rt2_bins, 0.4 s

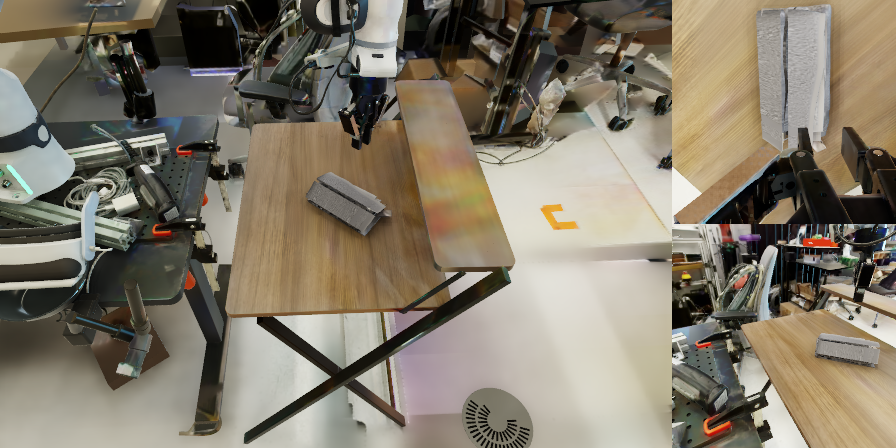R 701 25 181, -8 -14 -99, 63 76 -16, 28. Camera 653 -761 782, -1 67 -74, 100 0 -1

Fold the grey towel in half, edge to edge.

0 129 129 126 127 128 127 173
